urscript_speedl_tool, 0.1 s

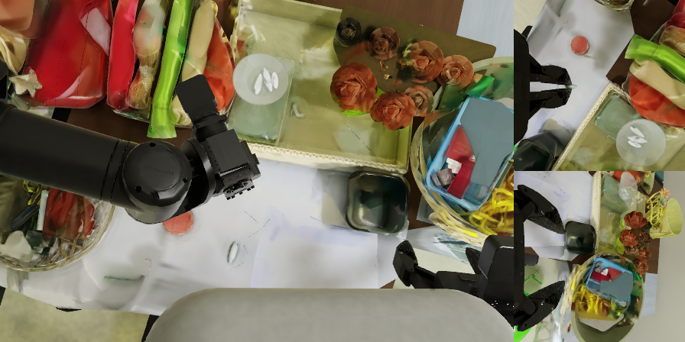R 284 772 36, 6 81 58, 99 1 -11, 92. L -37 831 151, 3 100 7, 91 -5 41, 5. Camera 955, 0 98 20, 100 0 0

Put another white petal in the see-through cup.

speedl(in_tool([0.000, 0.000, 0.000, 0.00, 0.00, 0.00]), a=5) # right
rq_move(0) # right
speedl(in_tool([0.148, 0.104, -0.077, -0.13, 0.10, 0.29]), a=5) # left
rq_move(255) # left
